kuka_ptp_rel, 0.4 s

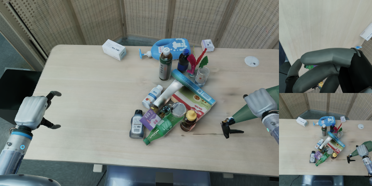R joints 31 -72 -2 -93 -60 63 -66, 403 -376 118, 7 -10 -99, 88 48 1, 74, tips -47 78 125, -59 140 132, -60 81 85, -70 68 75, -75 71 47. L joints -2 -58 -1 -105 89 88 8, 285 386 242, 40 -37 -84, 91 11 39, 99, tips -9 65 137, 0 155 137, 8 93 80, 28 73 79, 49 83 86. Camera 26 26 850, 50 10 -86, 9 -99 -6

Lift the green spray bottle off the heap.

R: PTP_REL {A1 -1.47, A2 -6.30, A3 -0.71, A4 9.52, A5 -2.74, A6 -0.49, A7 3.88}
R: GRIP(51.8)
